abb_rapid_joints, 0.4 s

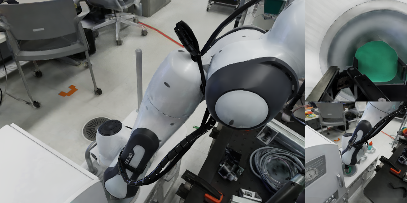R joints 15 85 1 -76 6 162 -30, 594 187 -9, 1 7 -100, -64 77 5, 57. Camera 264 426 808, 41 -60 -68, -82 -57 0
MoveAbsJ [15.2,84.8,1.5,-76.0,5.8,162.2,-29.9], vmax, fine, tool0;
g_MoveTo 57.5;

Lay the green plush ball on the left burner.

MoveAbsJ [13.2,64.7,0.1,-98.0,7.5,163.4,-28.2], vmax, fine, tool0;
g_MoveTo 16.6;
